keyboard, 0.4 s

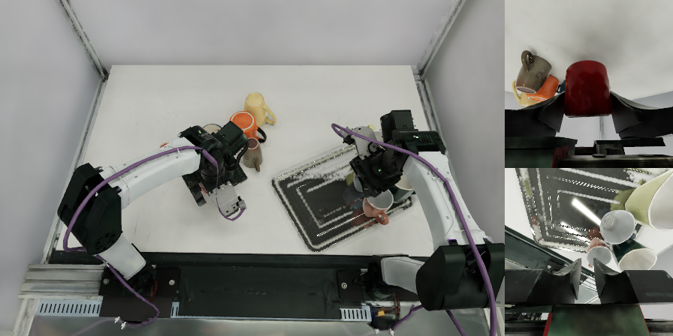R 283 801 390, -19 95 25, 82 1 57, 28. L -132 835 458, -4 98 18, -85 6 -52, 86. Camera 940, -2 87 49, 100 2 0

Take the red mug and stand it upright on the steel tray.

R> a36 r9 w12 i3 e6 j15 z22 L> d36 r13 w2 k6 q5 l14 x42
